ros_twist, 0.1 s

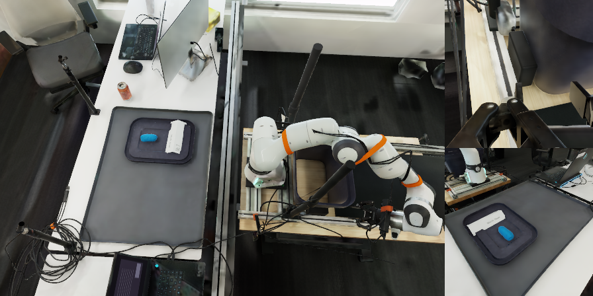R -448 213 127, 78 -26 -57, -24 -96 12, 55. Camera 162 598 1485, 2 -45 -89, -100 -7 1

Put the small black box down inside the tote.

twist: {linear: {x: 0.001, y: -0.002, z: -0.003}, angular: {x: 0.00, y: -0.01, z: -0.02}}
gripper: {position: 0.055}
